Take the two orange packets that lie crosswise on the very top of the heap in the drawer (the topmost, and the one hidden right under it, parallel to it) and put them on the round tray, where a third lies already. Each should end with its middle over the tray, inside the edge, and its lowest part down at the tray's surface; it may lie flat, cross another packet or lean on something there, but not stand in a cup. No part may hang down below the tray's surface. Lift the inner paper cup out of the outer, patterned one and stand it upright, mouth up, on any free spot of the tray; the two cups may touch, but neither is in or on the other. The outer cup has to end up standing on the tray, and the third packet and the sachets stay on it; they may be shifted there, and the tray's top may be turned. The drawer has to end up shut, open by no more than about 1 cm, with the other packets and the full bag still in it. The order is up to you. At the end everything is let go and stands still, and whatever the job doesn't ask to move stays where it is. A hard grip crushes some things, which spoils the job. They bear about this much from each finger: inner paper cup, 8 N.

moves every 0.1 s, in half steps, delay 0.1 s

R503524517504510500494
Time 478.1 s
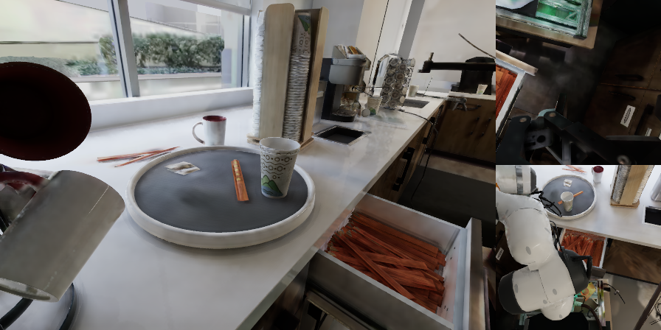C524 R572509289523592468472475408089e674437294

R506548536508518501494
R511570553513528501495
R514564550513526501500
R519566555514528504494
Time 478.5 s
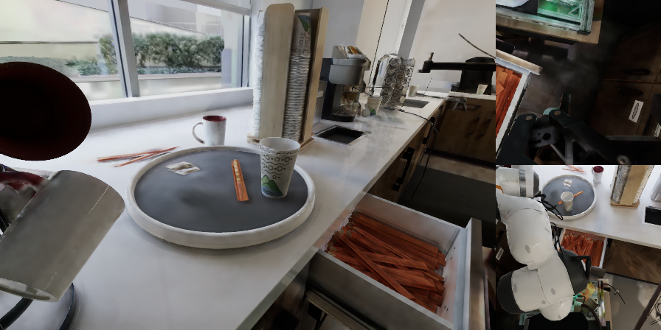C524 R571516294521593468463477410083e674437293

R519566555515530505494
R520572562517532506494
R521558551515526505500
R522562554516528503494
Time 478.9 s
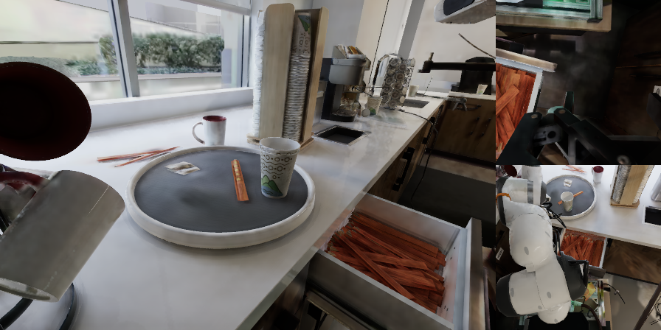C524 R573526301516594471452482414076e675438291

R521564556518530504494
R520572562518534504500
R521560551516528503500
R520562553516528503494
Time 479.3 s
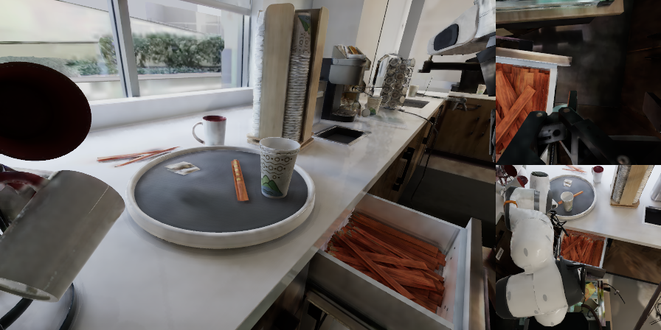C524 R574536308511596474441486421070e676439289

R518564557518528504494
R520570562521532503495
R520558553517526501500
R520560553517526501494
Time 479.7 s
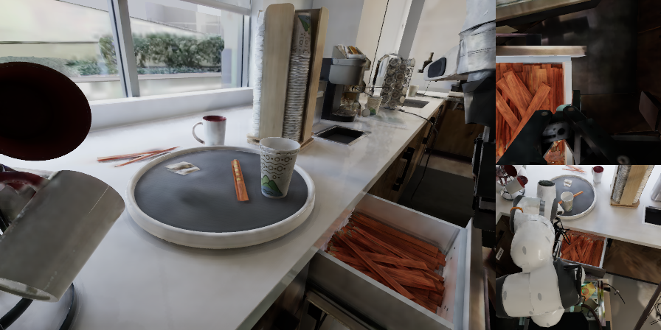C524 R576546315507598479431489429064e675439287

R518564557517528501494
R518574563519532502500
R518562552515526500500
R518566552516526498494
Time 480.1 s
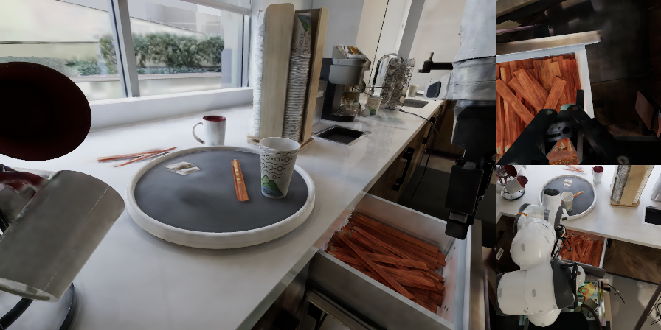C524 R578556323502599485421492439057e672438285

R515570553516528498494
R515578559518532499495
R513564548514526498500
R513570543514526498494
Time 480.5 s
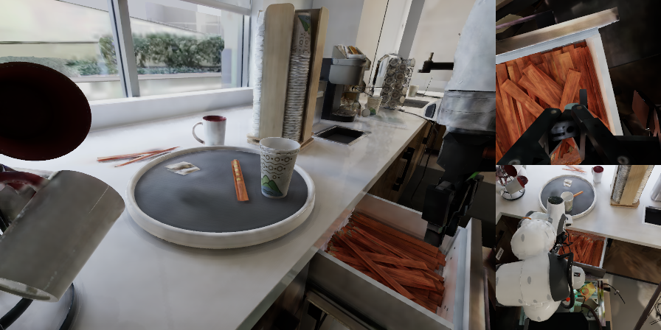C524 R579565329500600491414495449051e667437286

R511574543514528498494
R513586543516532498500
R513568534512524497500
R512574527506516496500
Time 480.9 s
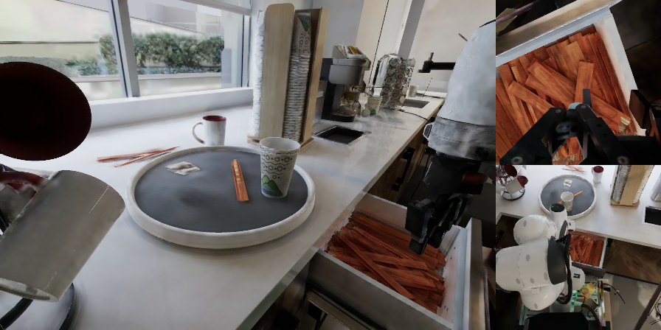C524 R581576335498600498408497461045e657434290

R506578525503508497500
R506584525503504497500
R507570519
R504566511
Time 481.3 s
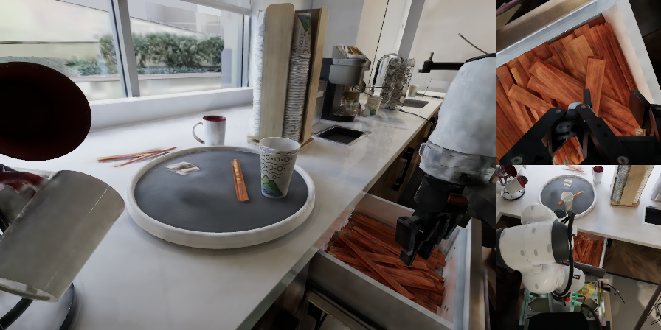C524 R582586338498600500407498463045e645433298

R499556508
R495550506
R493544506
R493538506
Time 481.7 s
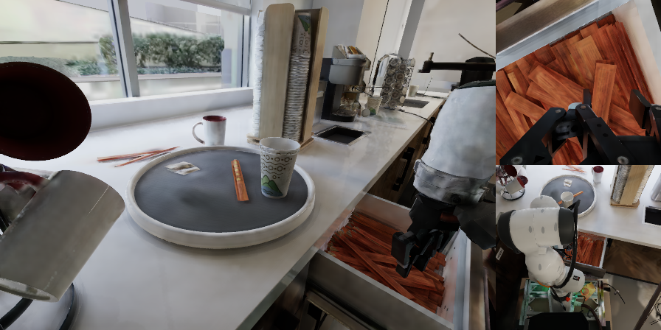C524 R583593338499600500407499463045e635434306

R493530506
R493526506
R493524506
R494522504
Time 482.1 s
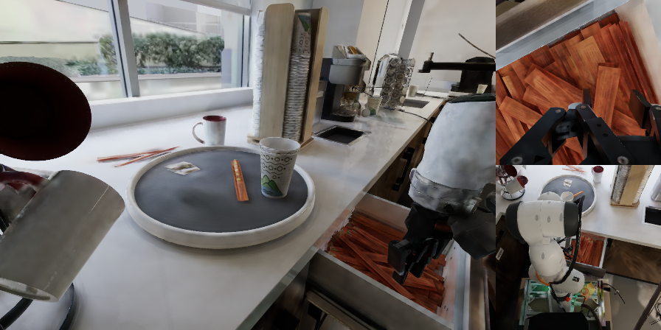C524 R582597339499600500407499463045e629435312

R496522505
R498516505
R497510507
R497504507
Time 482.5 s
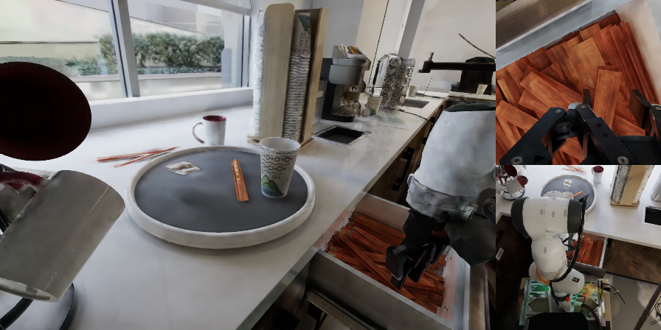C524 R582600338500600499407499463045e627436315

R496500509
R497500507
R499500508
R499500506
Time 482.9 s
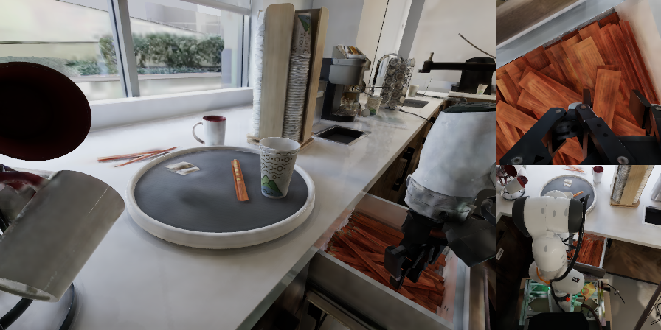C524 R582600339499600500407499464045e627436316

R500500504
hold
hold
hold
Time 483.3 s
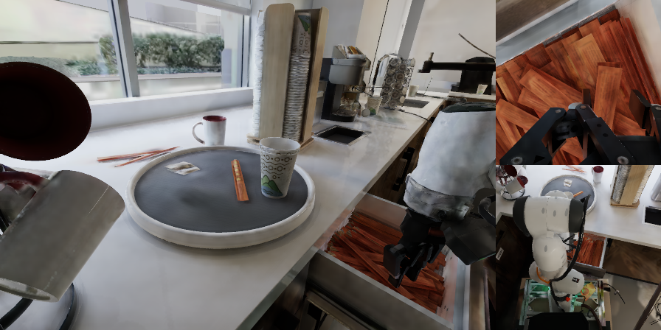C524 R582600339499600500407499464045e626437317

hold
R500514500
R501528498500502500500
R499542497
R497552492
R492542490
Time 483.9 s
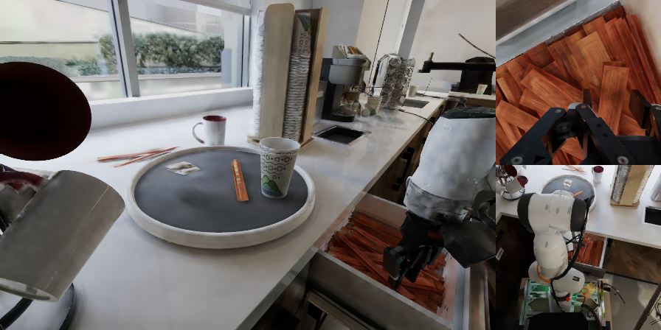C524 R583603340499600500406499465045e623438321

R491528491
R490514493498500499469
R491504496500500500469
R493500497500500500472
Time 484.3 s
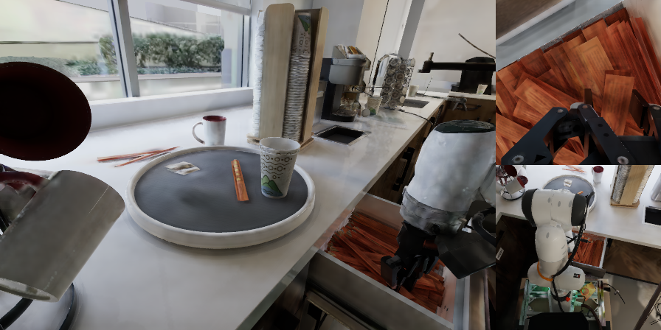C524 R582607340500600499406499465031e618441324

R494498495500500500483
R496498494500500500492
R496498494500500500492
R498498495500500500492
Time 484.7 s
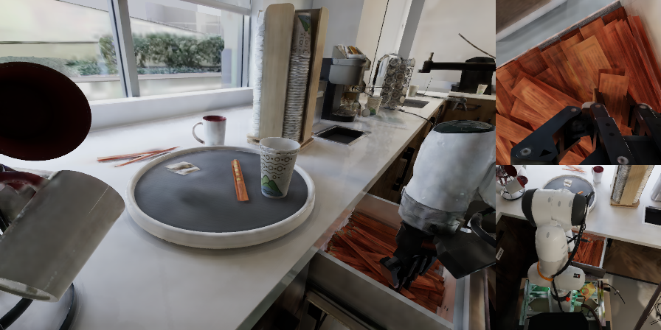C524 R582607340500600499406499465023e618441324

hold
hold
hold
hold
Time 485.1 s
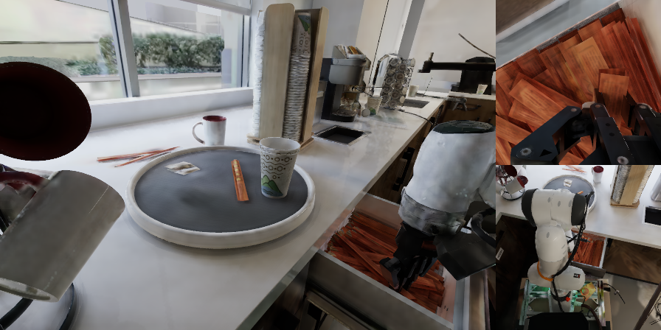C524 R581607339500600499406499465022e618441324

R500482500500504500490
R500466500500508500490
R503450503500524500490
R512440512503536499490
R521434516503544497490
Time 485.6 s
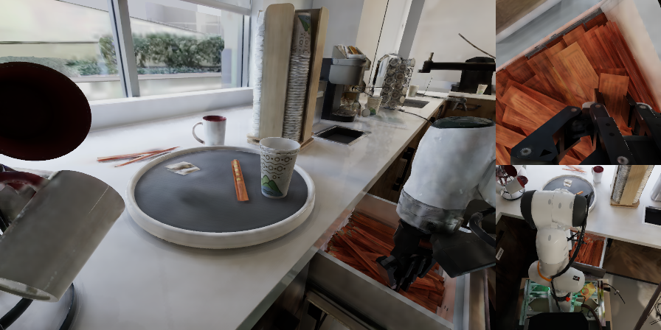C524 R578603337498600497403498476022e622439321

R527434514503546497490
R527434512503546497490
R526432512503546497490
R524402511505530498490
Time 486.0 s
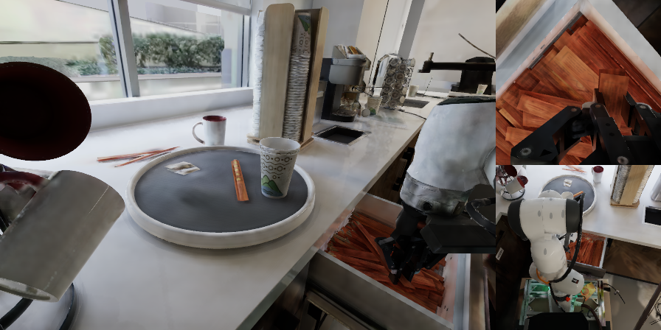C524 R579596338499600498400499501022e631435309

R519372506504518500490
R514344502504508500490
R514328504505502502490
R512322503505500504490
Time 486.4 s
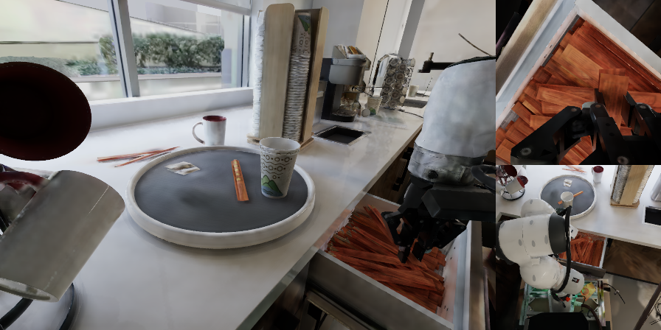C524 R580579339501600498400502509022e647434292

R512322503505500504490
R513374501
R512424503
R514468502
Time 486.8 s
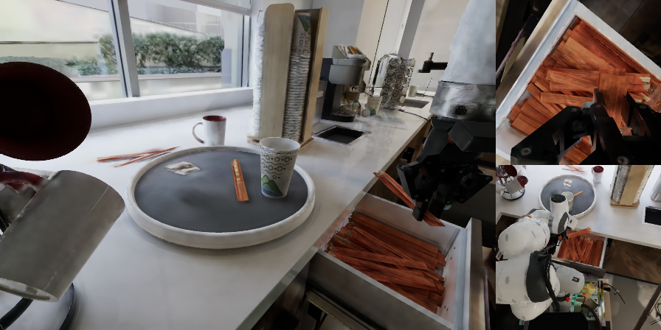C524 R580557339499600500400499510022e664439275

R514492504
R514502504
R511502505
R511502505
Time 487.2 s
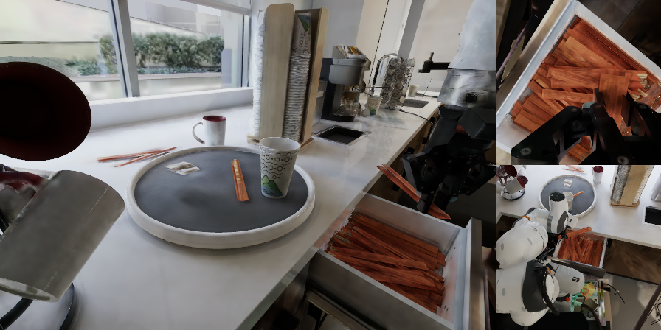C524 R581556338499600500401499510022e667441273

R506500505
R505500504
R503500503
hold
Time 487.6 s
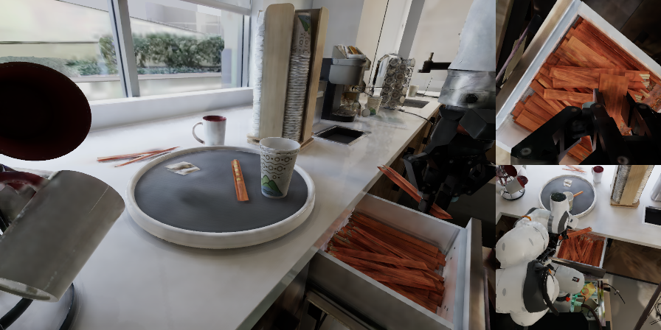C524 R581557339499600499400499509022e667441273

hold
hold
R467468500500494500490
R432438500500490500490
R398410498500484500490
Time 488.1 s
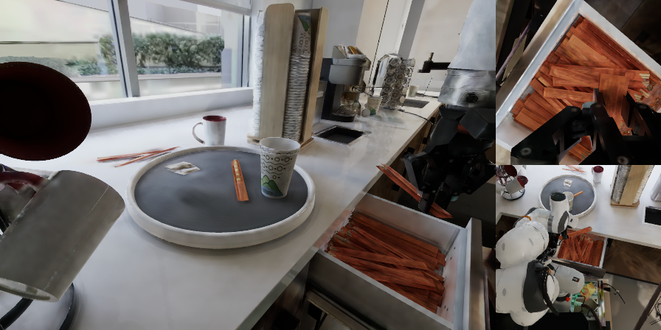C524 R580554339499600500400499507022e666440274

R375398496498480499490
R364404495496478498490
R357414497496478498490
R365436498495478496490
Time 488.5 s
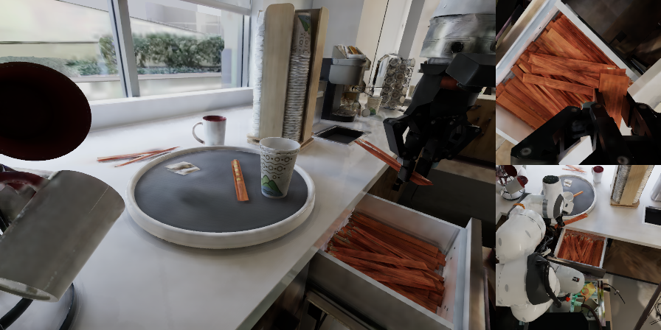C524 R564538339497600502400497497022e662438278

R373454500495476496490
R379466500494476495490
R410480499494482495490
R410486499495482496490
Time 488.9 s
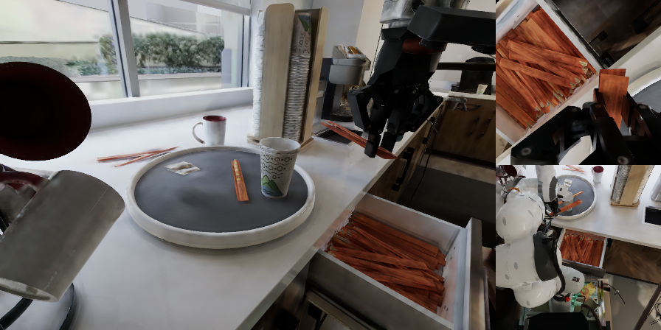C524 R549531340498600501401498486022e653435286

R403488500495478498490
R393486500496474498490
R411490497495480498490
R406498499495478498490
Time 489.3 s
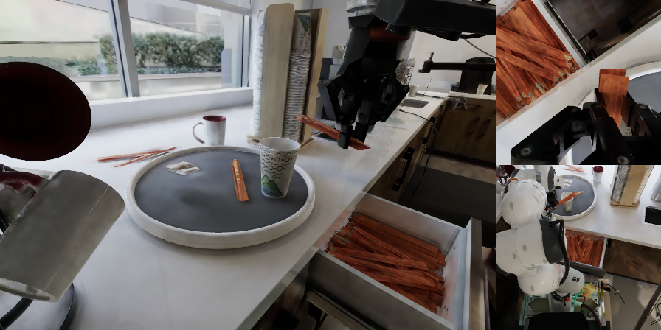C524 R538528341498600502403499476022e645433293

R401506501495474498490
R390508501496472498490
R407510497495478498490
R404518498495476498490
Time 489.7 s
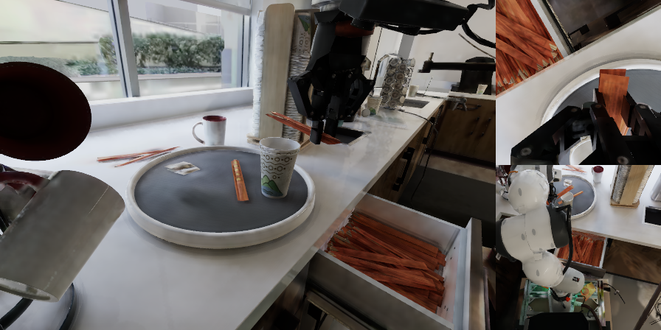C524 R527528343499600502407500464022e636433301

R402526499495474498490
R392532502495470498490
R411526497494478499490
R410538499494486499490
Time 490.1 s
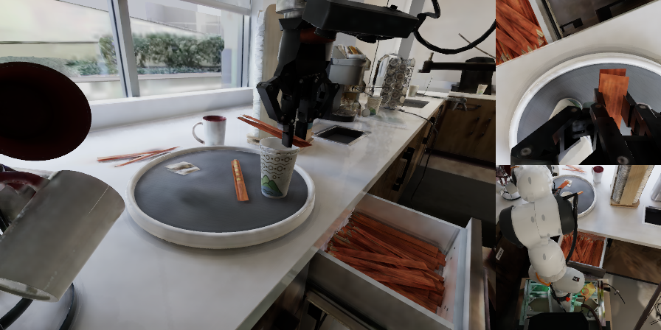C524 R516531344500600502412501453022e627435309

R411548502494492499490
R404558503496496500490
R418550496
R420560497495502502490
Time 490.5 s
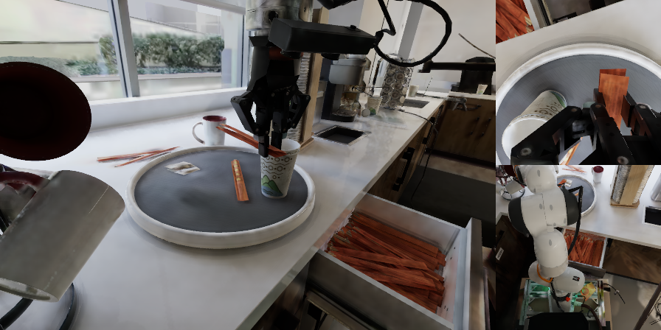C524 R508537346501600501414502449022e619439316

R421570499496504505490
R420580503498504505490
R432566500498504505490
R435572499497504503490
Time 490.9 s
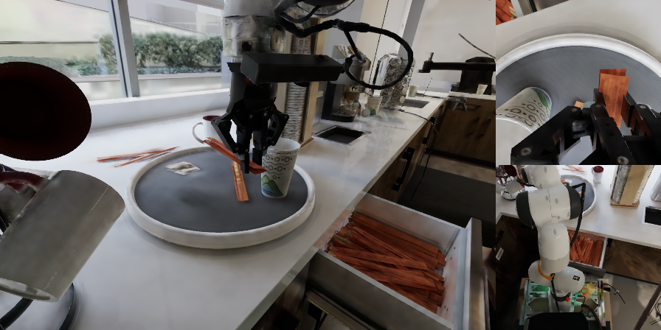C524 R501547348501600501414501448022e611444322

R436578500497504503490
R434584501498504504490
R441596500498506505490
R449598497498506505490
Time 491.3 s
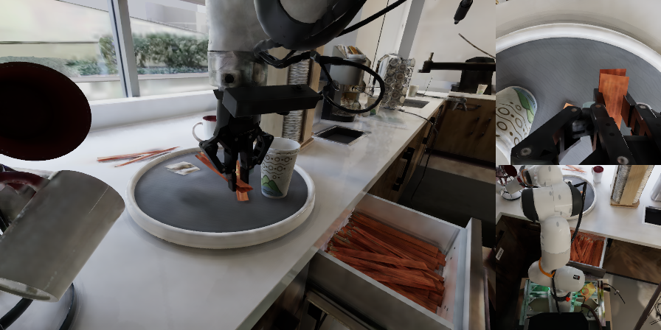C524 R496557350502600500415502448022e604449326

R457584494498506505490
R464566492498504504490
R469552490498504504490
R472532489498506504490
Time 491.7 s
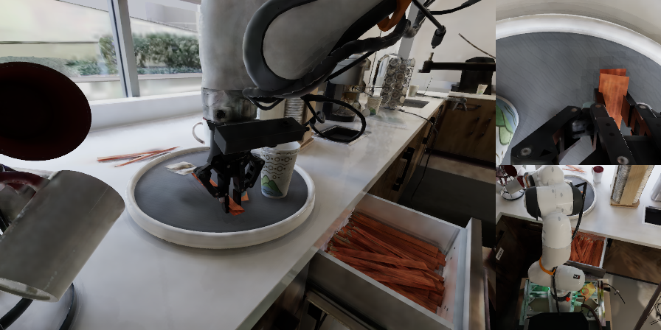C524 R494568350502600500415501448022e600453329

R474520488498506504490
R474512488500506504514
R476510489500506504500
R478510490500506504500
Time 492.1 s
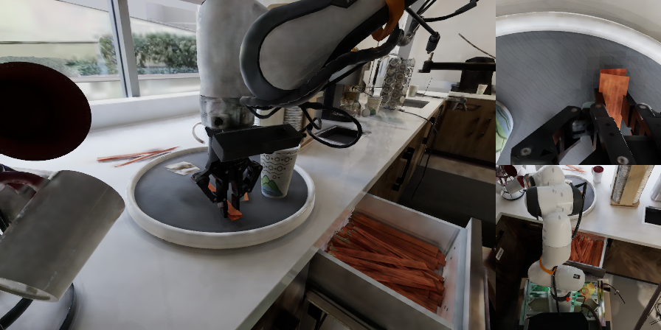C524 R493569350502600500414501448031e598454330

R478512490498504504493
R483512490498504504488
R487510494498502504492
R493506497
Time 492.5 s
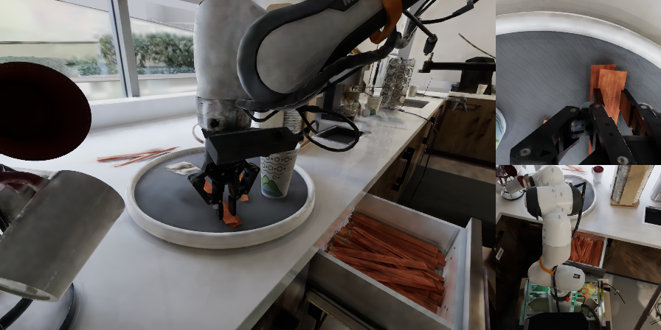C524 R491569349500600500413500450024e598455329

R497506497
R501506498
R501506498
R503506499
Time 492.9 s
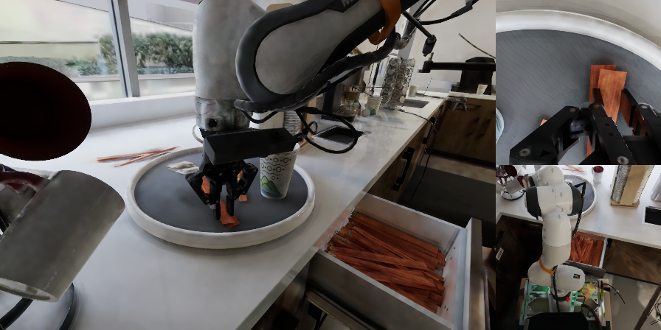C524 R490569349499600500413499450025e597455329

R503506499
R503506499
R503504499498484499500
R503502499498468499500
R503502499498454499500
R503500499498446499500
R504498502498444499500
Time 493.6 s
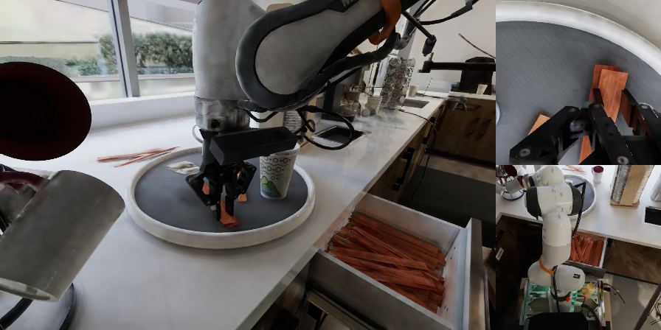C524 R490569349499600499423499437025e597455330

R504496502499442497500
R504496502499440497500
R505494502499440497500
R507470503499456497500
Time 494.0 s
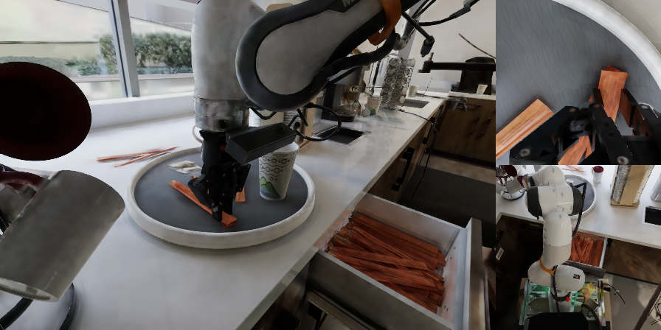C524 R489569348499600499443499418025e598456330

R507446503499472497500
R507446503499484497500
R509450504501490498500
R512460503501494498500
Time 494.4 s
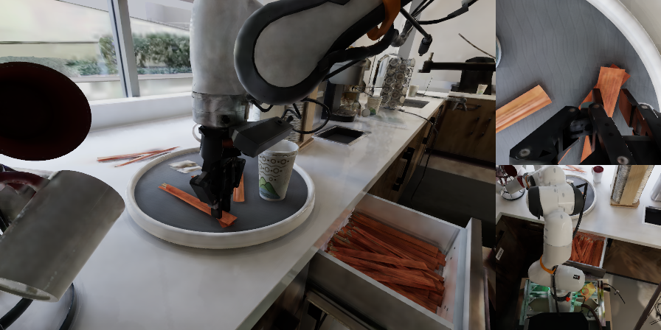C524 R488567349499600499451498413025e598456331

R516466503502494496500
R516466503500494496500
R516466503500494496500
R514470504
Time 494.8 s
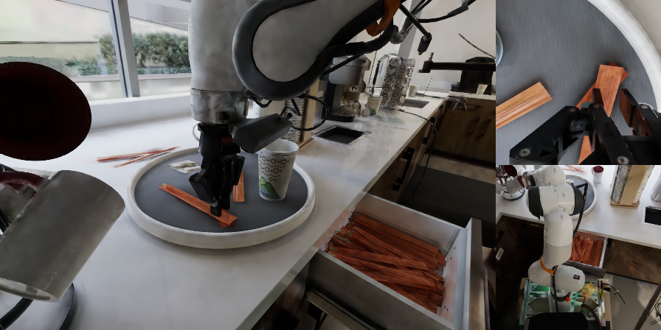C524 R489566349500600499452499412025e598455331

R512478503
R509488500
R505498498
R503506497
